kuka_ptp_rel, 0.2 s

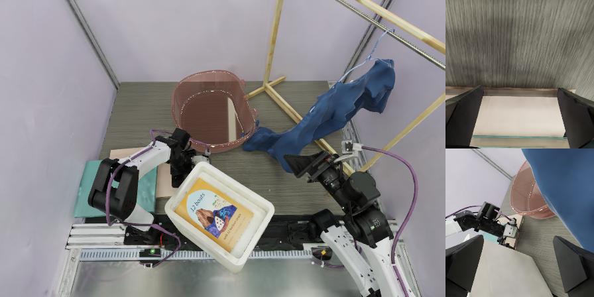R joints 23 14 40 -29 -6 46, 163 -186 303, 87 49 -5, 30 -62 -72, 89. L joints -22 88 50 -47 13 61, 228 203 27, -1 -25 -97, -99 -11 4, 88. Camera -171 22 956, 49 1 -87, -1 -100 -2

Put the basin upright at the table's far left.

L: PTP_REL {A1 0.20, A2 0.62, A3 -0.78, A4 1.30, A5 0.28, A6 -0.01}
L: GRIP(88.6)
